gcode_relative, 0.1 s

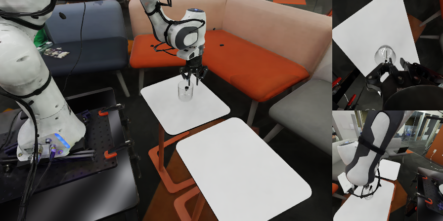R 592 179 103, 0 -2 -100, 94 -33 1, 35. Camera 221 -540 703, 21 68 -70, 94 -34 -5

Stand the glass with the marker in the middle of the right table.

G91 G1 X-0.2 Y0.0 Z-2.2 A0.0 B0.0 C0.0 S34.4
